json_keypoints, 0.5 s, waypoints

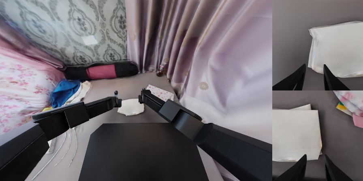R 505 -37 81, -4 5 -100, 0 -100 -5, 32. L 488 197 82, 18 -5 -98, 0 -100 6, 33. Base. Camera 221 24 757, 53 1 -85, -1 -100 -1
{"right": {"points": [509.2, -43.5, 200.6, 504.7, -10.9, 82.2, 504.9, -63.1, 79.4]}, "left": {"points": [466.0, 203.7, 199.8, 487.9, 170.8, 83.4, 487.8, 223.7, 80.5]}, "base": [0.0, 0.0, 0.000]}

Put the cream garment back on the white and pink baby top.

{"right": {"points": [509.5, -48.8, 169.8, 504.6, -15.2, 51.5, 504.4, -69.3, 48.6]}, "left": {"points": [476.3, 210.4, 180.0, 497.8, 177.3, 63.5, 497.6, 231.6, 60.7]}}
